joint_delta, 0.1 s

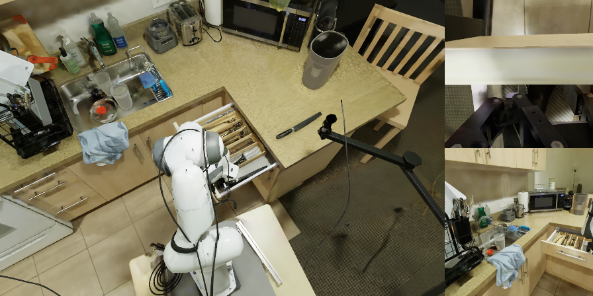R joints -11 40 -9 -140 48 170 20, 339 -195 -126, -10 5 -99, 99 10 -9, 46. Camera -143 -4 1306, 42 -18 -89, -39 -92 0

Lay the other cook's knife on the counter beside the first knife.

R505500498504499500505460
